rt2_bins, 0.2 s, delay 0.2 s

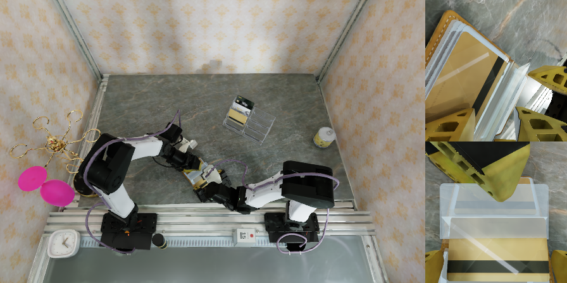R 161 17 25, 64 48 -60, 61 -79 2, 84. L 204 56 35, -18 -71 -68, -15 -67 73, 27. Camera -189 15 960, 49 -2 -87, -1 -100 2

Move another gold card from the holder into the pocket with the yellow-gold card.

0 128 128 128 128 128 128 53 128 129 126 129 129 128 178
